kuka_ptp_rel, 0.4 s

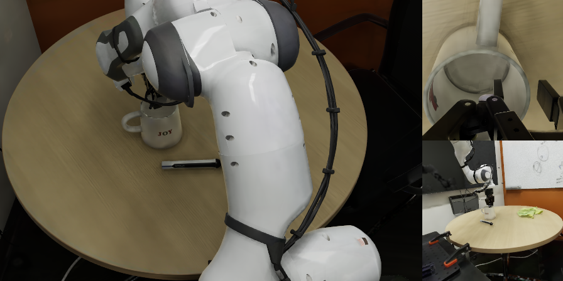R joints 16 41 2 -100 -3 144 88, 647 212 91, 5 2 -100, 93 35 6, 39. Camera -371 120 1168, 63 -3 -77, -5 -100 0

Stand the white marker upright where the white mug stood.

PTP_REL {A1 -0.16, A2 -0.01, A3 0.19, A4 0.00, A5 -0.18, A6 -0.01, A7 0.11}
